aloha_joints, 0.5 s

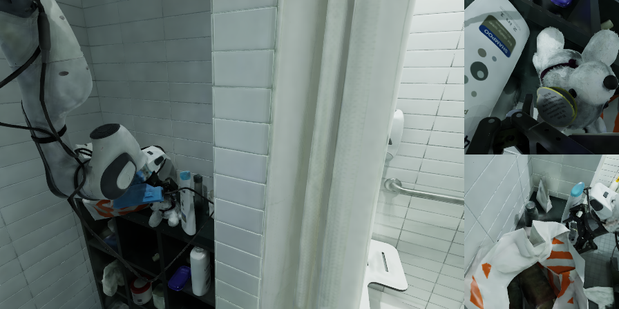R joints -1 20 -5 -148 -5 200 -14, 557 -50 93, 52 -7 -85, -19 96 -19, 84. Camera -66 -422 502, 93 19 -33, 20 -98 1
[-0.011, 0.353, -0.084, -2.587, -0.081, 3.486, -0.243, 1.00]

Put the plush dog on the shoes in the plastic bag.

[-0.006, 0.352, -0.085, -2.588, -0.076, 3.487, -0.244, 0.52]
